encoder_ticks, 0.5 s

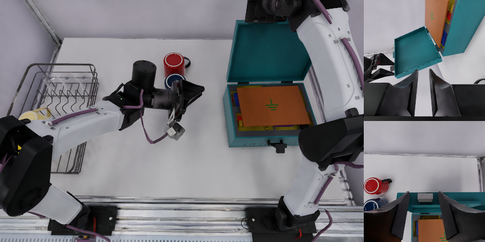R joints 12 116 130 -47 9 5, 537 -214 316, 84 2 -54, 3 -100 1, 54. L joints -33 99 59 16 52 109, 339 -51 201, 4 -97 -25, -3 25 -97, 19. Camera -1 0 728, 43 0 -90, 1 -100 0
2180,3372,3526,1513,2149,2104,54,1674,3170,2716,2228,2641,3285,19

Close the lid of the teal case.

2181,3369,3524,1513,2150,2104,15,1674,3170,2716,2228,2641,3285,19
